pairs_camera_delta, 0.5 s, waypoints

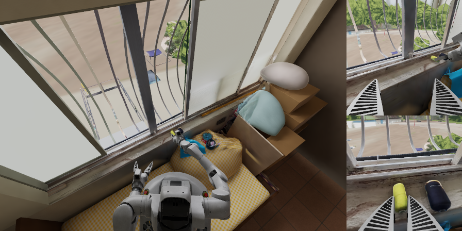R 8 196 1475, -30 -18 94, 92 -31 23, 27. L -234 383 1165, 3 -47 88, 100 0 -3, 119. Camera 1675, -1 -64 -77

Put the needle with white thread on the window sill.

R: position x=-3 y=+2 z=+1 rotation rx=+0.1 ry=-0.2 rz=-0.2 grip=+25
